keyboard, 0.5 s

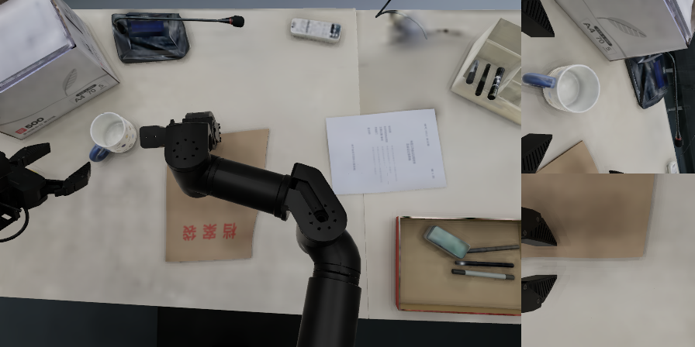R -189 941 253, -2 98 22, -6 -22 97, 36. L -497 822 175, 29 71 64, 91 0 -41, 108. Camera 977, -6 99 15, 100 6 0

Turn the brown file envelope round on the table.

R> x1 L> r1
